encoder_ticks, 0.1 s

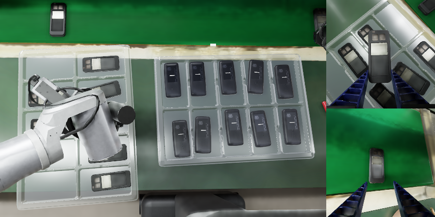R joints -33 -28 14 -76 -2 65 -74, 534 -365 71, 59 -31 -75, 0 -93 38, 56. L joints -27 76 -57 -124 26 80 -32, 298 400 81, 31 43 -85, 80 -60 0, 47. Camera 144 196 862, 18 -6 -98, -1 -100 6
1674,1730,2211,1183,2026,2791,1206,56,1746,2916,1399,642,2347,2958,1689,47

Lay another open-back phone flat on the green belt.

1674,1730,2211,1183,2026,2791,1206,56,1721,2898,1413,699,2354,2909,1783,35
